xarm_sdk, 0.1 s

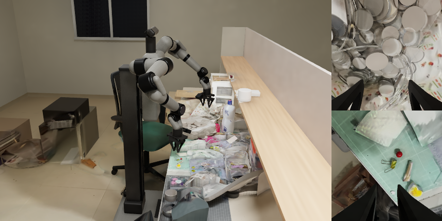R 206 -261 71, -4 -1 -100, 83 -55 -3, 25. L 385 392 117, 0 0 -100, -77 64 0, 57. Base. Camera 305 -1765 856, -10 93 -34, 99 11 0
right.set_servo_cartesian([206.1, -261.0, 71.0, -178.1, 1.7, 56.6])
right.set_gripper_position(241)
left.set_servo_cartesian([384.6, 391.7, 117.0, -180.0, 0.2, -130.1])
left.set_gripper_position(534)
base.move(0.0, 0.0, 0.0)

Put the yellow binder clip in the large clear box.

right.set_servo_cartesian([219.2, -261.5, 65.4, -179.9, 0.7, 54.4])
right.set_gripper_position(245)
left.set_servo_cartesian([379.8, 392.5, 127.3, -179.9, 0.3, -130.0])
left.set_gripper_position(547)
base.move(-0.2, 0.0, 0.0)
